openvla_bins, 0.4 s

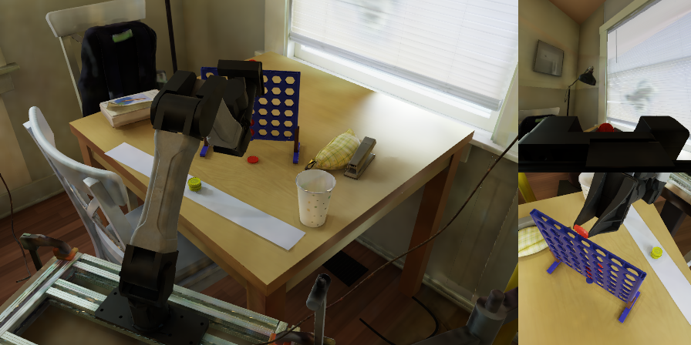R -20 -264 1162, 12 -89 44, 99 8 -13, 28. Camera 726, 0 -81 -59

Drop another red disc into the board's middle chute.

128 128 129 128 128 128 41
